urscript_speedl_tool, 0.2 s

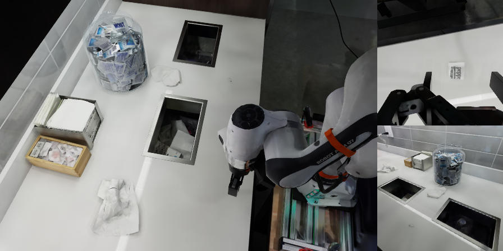R 156 859 354, 8 100 -3, -37 0 -93, 77. Camera 905, 0 84 55, 100 0 0

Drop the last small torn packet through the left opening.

speedl(in_tool([-0.002, -0.001, 0.042, 0.00, -0.01, 0.02]), a=5)
rq_move(151)
